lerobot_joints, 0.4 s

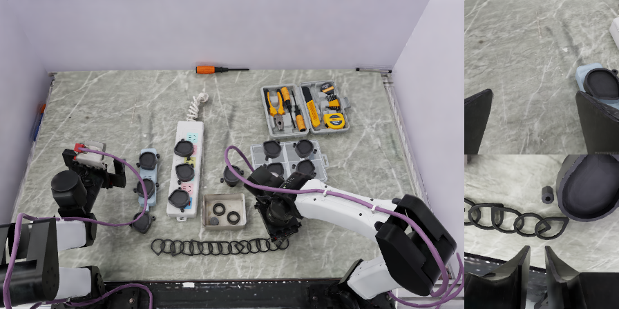R joints 47 85 48 -47 3 27, 146 -136 48, 12 5 -99, 35 -94 0, 16. L joints 7 78 10 58 15 9, 345 310 107, 98 -13 -17, -15 -98 -10, 88. Camera -160 -4 976, 51 -2 -86, -1 -100 1
{"right_j1.pos": 47.1, "right_j2.pos": 84.6, "right_j3.pos": 47.7, "right_j4.pos": -47.0, "right_j5.pos": 3.1, "right_j6.pos": 26.5, "right_grip.pos": 18, "left_j1.pos": 7.2, "left_j2.pos": 78.4, "left_j3.pos": 10.0, "left_j4.pos": 57.7, "left_j5.pos": 14.7, "left_j6.pos": 9.1, "left_grip.pos": 100}

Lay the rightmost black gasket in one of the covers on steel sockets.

{"right_j1.pos": 47.5, "right_j2.pos": 86.2, "right_j3.pos": 46.5, "right_j4.pos": -44.8, "right_j5.pos": 3.1, "right_j6.pos": 26.8, "right_grip.pos": 19, "left_j1.pos": 7.2, "left_j2.pos": 78.4, "left_j3.pos": 10.0, "left_j4.pos": 57.7, "left_j5.pos": 14.7, "left_j6.pos": 9.1, "left_grip.pos": 100}
